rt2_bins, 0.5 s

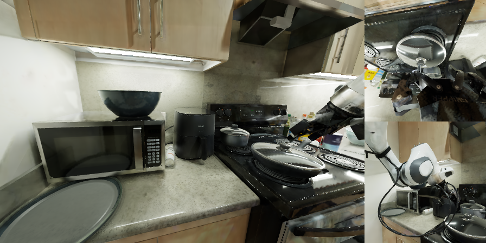R 450 -168 185, 54 -21 -81, 33 94 -2, 88. Camera 262 427 337, 88 -42 -21, -42 -91 3

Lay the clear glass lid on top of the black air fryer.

0 142 103 124 123 106 118 1
